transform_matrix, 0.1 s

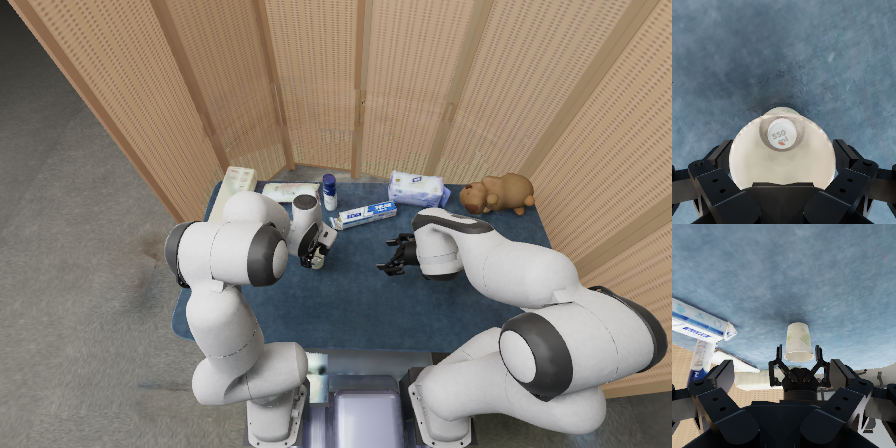R 380 -95 188, 31 67 -67, -91 42 0, 85. L 444 144 59, -2 -1 -100, -90 43 2, 85. Camera -128 38 1174, 54 2 -84, 0 -100 -2
right matrix: -0.279 -0.909 0.309 0.380 -0.609 0.417 0.675 -0.095 -0.742 0.000 -0.670 0.188; gripper: 0.085
left matrix: -0.426 -0.904 -0.025 0.444 -0.904 0.427 -0.007 0.144 0.017 0.019 -1.000 0.059; gripper: 0.085

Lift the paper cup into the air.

right matrix: -0.279 -0.909 0.310 0.380 -0.608 0.417 0.675 -0.095 -0.743 0.000 -0.669 0.188
left matrix: -0.420 -0.908 -0.003 0.445 -0.908 0.420 0.003 0.143 -0.002 0.004 -1.000 0.057
